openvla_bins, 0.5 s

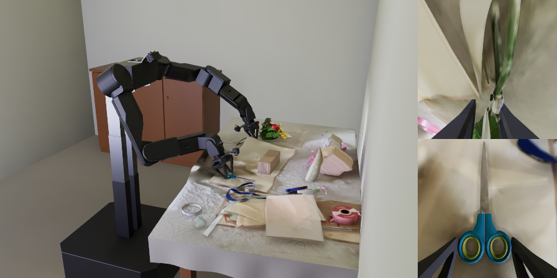R 91 164 1817, 43 89 11, -43 31 -85, 65. L 268 -9 2263, 32 93 15, -42 0 91, 26. Camera 795, 0 -94 -34

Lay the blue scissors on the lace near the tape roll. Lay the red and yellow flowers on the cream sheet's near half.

123 92 115 129 128 131 61 136 96 134 126 126 129 0
